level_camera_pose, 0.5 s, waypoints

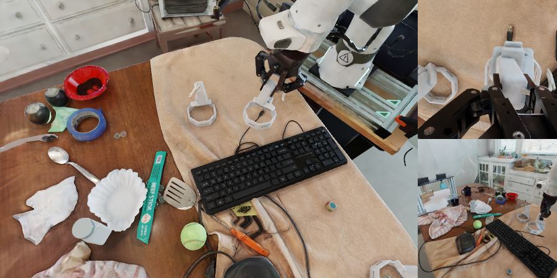R 167 478 409, -14 99 4, 82 14 -56, 28. Camera 638, 1 88 47, 100 -1 0
R542619352486599504582514444028

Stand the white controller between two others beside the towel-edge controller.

R572617310489599510562515423000
